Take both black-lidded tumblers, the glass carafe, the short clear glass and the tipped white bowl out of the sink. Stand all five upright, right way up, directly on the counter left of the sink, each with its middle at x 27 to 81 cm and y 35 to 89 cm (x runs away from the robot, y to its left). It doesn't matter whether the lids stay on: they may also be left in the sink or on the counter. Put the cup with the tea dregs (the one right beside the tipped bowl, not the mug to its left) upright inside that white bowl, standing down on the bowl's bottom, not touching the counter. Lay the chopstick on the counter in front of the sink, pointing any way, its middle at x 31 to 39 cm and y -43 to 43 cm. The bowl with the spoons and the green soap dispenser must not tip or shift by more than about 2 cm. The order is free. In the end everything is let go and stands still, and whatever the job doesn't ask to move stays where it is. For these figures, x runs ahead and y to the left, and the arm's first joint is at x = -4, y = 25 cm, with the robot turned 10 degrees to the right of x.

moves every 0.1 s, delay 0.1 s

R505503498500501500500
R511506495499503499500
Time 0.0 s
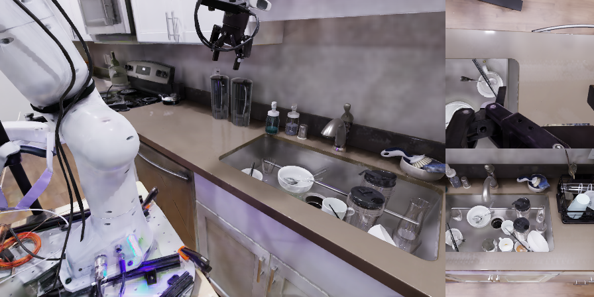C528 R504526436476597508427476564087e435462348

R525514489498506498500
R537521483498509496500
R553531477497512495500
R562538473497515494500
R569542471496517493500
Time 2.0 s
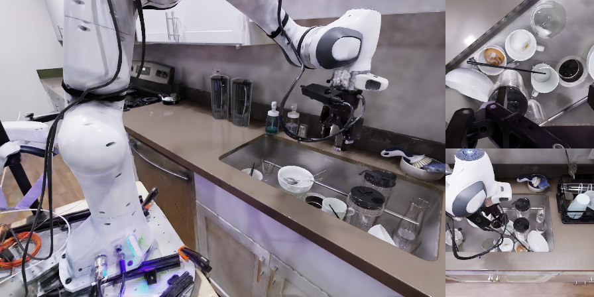C528 R591580395502600496483504598087e479476368

R574549478
R571547480
R563540484
R555534488
R542523494
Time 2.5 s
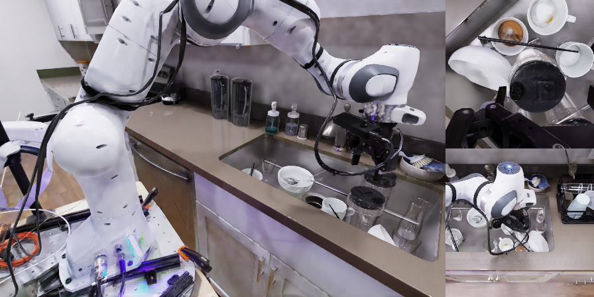C528 R612598384502600495485505599087e498493371

R532515498
R521506502
R512500504
R507496504
R504495504
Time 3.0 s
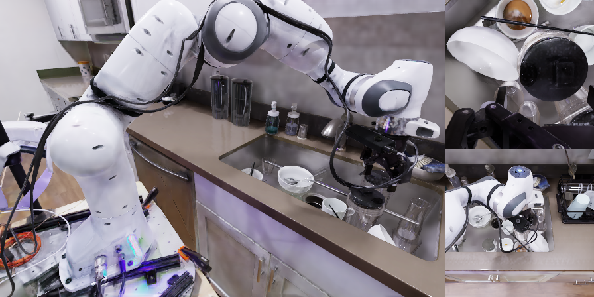C528 R621604382504600494484506599087e505502371

R502496503
R501497503
R501498502
hold
hold
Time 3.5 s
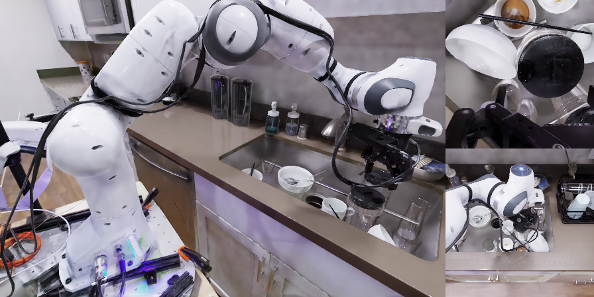C528 R622603383503600496484504599087e505503371

hold
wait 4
R499506500
R498512501
R496524502
R496533503
